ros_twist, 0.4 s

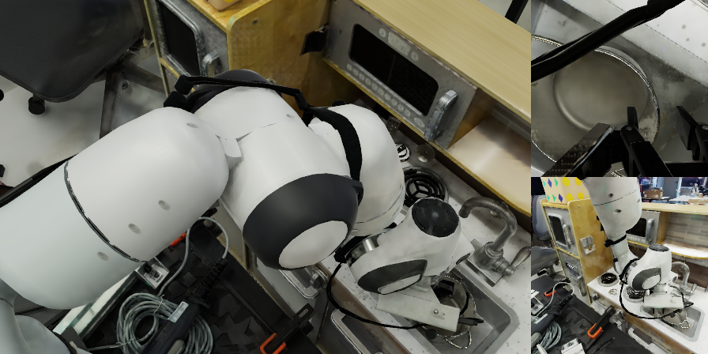R 599 -181 58, 9 -8 -99, -54 83 -12, 36. Camera 137 -292 1084, 34 42 -84, 78 -62 0

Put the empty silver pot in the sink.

twist: {linear: {x: -0.007, y: 0.004, z: 0.052}, angular: {x: 0.00, y: 0.00, z: 0.01}}
gripper: {position: 0.035}
